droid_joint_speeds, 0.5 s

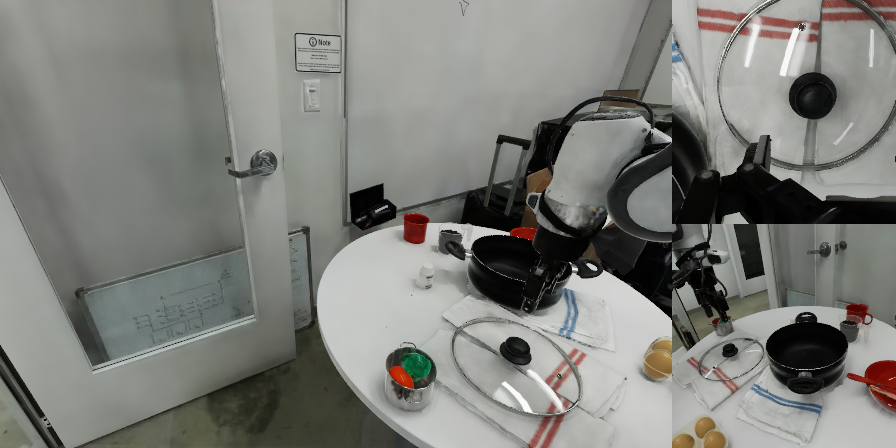R joints 16 32 -2 -132 3 165 5, 500 120 170, 0 0 -100, -10 99 0, 84. Camera 329 711 578, 72 -52 -45, -58 -81 1

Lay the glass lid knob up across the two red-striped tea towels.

done
